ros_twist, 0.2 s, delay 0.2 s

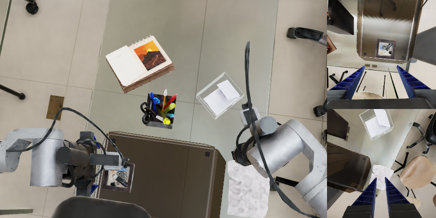R 315 -322 149, 12 6 -99, 41 -91 -1, 25. L 224 76 113, 3 -29 -96, -99 -11 0, 99. Camera 163 -99 1359, 19 2 -98, 14 -99 1

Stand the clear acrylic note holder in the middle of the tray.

right_twist: {linear: {x: 0.185, y: 0.172, z: -0.044}, angular: {x: 0.14, y: -0.14, z: 0.69}}
right_gripper: {position: 0.026}
left_twist: {linear: {x: 0.077, y: 0.195, z: 0.035}, angular: {x: -0.18, y: -0.06, z: 0.65}}
left_gripper: {position: 0.098}
